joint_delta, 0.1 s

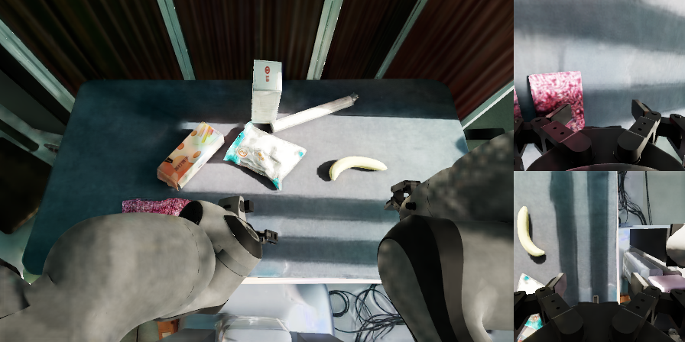R joints -1 -41 0 -152 -1 112 46, 334 -259 315, 2 -1 -100, -100 2 -2, 85. L joints -11 18 -24 -147 -81 167 -1, 356 -6 19, 2 -42 -91, 4 -90 42, 85. Camera 217 -5 850, 40 2 -91, 3 -100 -1

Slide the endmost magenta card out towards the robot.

L500499499498495501504500
